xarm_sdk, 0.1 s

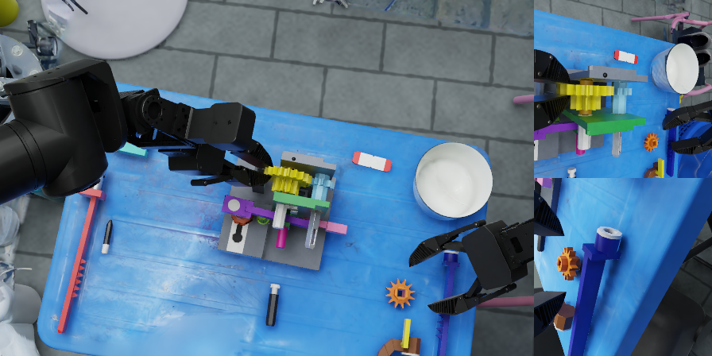R 240 -225 43, -28 64 -71, -92 -40 0, 58. L 388 14 112, -11 -63 -77, -99 17 0, 11. Camera 172 0 1089, 21 0 -98, 1 -100 0
right.set_servo_cartesian([240.1, -225.0, 43.4, -179.9, 44.6, -66.4])
right.set_gripper_position(519)
left.set_servo_cartesian([388.3, 13.5, 112.2, -180.0, -40.0, -99.9])
left.set_gripper_position(101)

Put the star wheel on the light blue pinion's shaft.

right.set_servo_cartesian([240.2, -225.0, 43.4, -179.9, 44.6, -66.4])
right.set_gripper_position(511)
left.set_servo_cartesian([386.7, 8.3, 118.4, -179.7, -30.7, -100.6])
left.set_gripper_position(0)
